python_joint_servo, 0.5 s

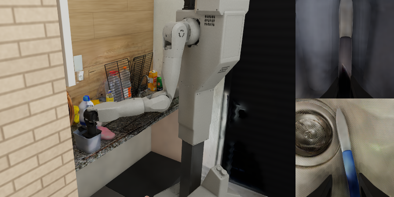R joints -27 -19 51 38 -11 -24 11, 626 -223 -123, 42 6 -90, 62 -74 24, 34. L joints 1 6 69 -79 -82 38 85, 181 698 27, 6 -3 -100, 30 -95 5, 14. Torso joints -50. Base. Camera -1157 1264 850, 76 -56 -34, -59 -81 0
right.servo_j([-0.477, -0.328, 0.888, 0.656, -0.199, -0.415, 0.194])
right.gripper.move(0.034)
left.servo_j([0.009, 0.103, 1.206, -1.383, -1.423, 0.663, 1.475])
left.gripper.move(0.014)
torso.move(-0.050)
base.move(0.000, 0.000, 0.000)

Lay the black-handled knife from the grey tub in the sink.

right.servo_j([-0.477, -0.324, 0.888, 0.656, -0.198, -0.418, 0.195])
right.gripper.move(0.035)
left.servo_j([0.010, 0.102, 1.206, -1.384, -1.425, 0.663, 1.477])
left.gripper.move(0.000)
base.move(0.000, 0.000, -0.001)
